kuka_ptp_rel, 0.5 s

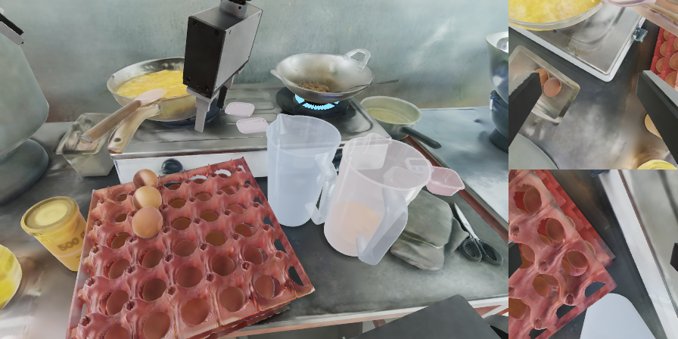R joints -111 -85 -53 87 -11 64 -20, 533 -73 250, 17 24 -96, 81 -58 0, 79. L joints 133 -82 36 43 20 86 41, 674 212 363, 15 -47 -87, -95 -31 0, 51. Torso joints 379. Base. Head -18 42. Camera 138 -25 462, 71 -23 -67, -30 -95 1

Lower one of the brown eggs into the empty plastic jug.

R: PTP_REL {A1 20.35, A2 -15.87, A3 2.73, A4 5.47, A5 13.33, A6 -0.16, A7 37.68}
R: GRIP(78.6)
L: GRIP(50.1)
